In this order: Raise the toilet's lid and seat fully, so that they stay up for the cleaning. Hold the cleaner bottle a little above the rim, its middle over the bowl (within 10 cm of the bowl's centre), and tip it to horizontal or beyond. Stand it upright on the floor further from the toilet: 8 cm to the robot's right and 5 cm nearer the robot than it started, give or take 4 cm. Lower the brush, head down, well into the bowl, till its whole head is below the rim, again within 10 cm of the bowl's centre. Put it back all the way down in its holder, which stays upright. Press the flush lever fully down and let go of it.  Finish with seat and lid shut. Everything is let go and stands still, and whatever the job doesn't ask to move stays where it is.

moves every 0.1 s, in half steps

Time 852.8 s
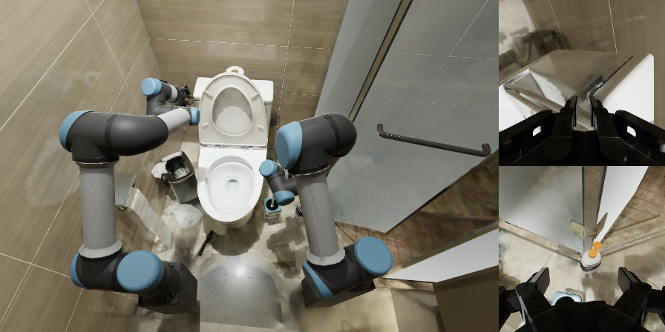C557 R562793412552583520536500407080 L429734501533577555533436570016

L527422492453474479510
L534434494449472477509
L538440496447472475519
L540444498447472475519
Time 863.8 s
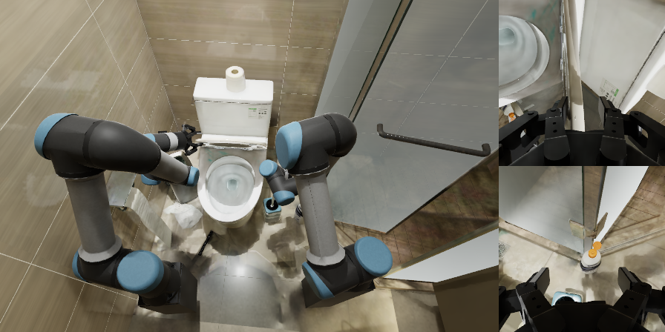C557 R562793412552583520536500407080 L449735439554560560493433574038

L500532462512502501500
L500534462512502501500
L500536462512502501500
L500536462512502501500
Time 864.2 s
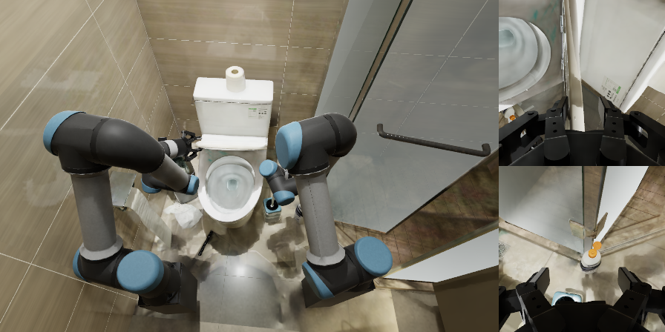C557 R562793412552583520536500407080 L448738434554556563493429570038

L500538462514502501500
L500538462514502501500
L500540462514502501500
L500540462514500501500
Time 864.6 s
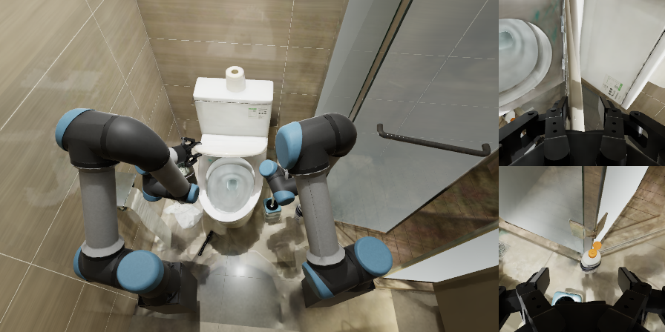C557 R562793412552583520536500407080 L448742430554552565494425565038

L502538466512500503500
L502538466512500503500
L500538468512500503500
L500540468514500501500
